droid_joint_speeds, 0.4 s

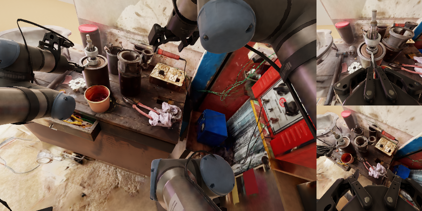R joints 77 -125 113 -105 -83 -12, 376 -225 412, 47 2 -88, 0 -100 -2, 87. L joints 58 -84 128 -185 -93 1, 565 92 222, 62 -45 -64, -58 -81 0, 6. Camera -49 -31 666, 58 -29 -76, -28 -95 14

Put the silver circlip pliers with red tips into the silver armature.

[0.00, 0.00, 0.00, 0.00, 0.00, 0.00, 0.01, 0.00, 0.02, -0.02, 0.00, 0.00, 0.00, 1.00]
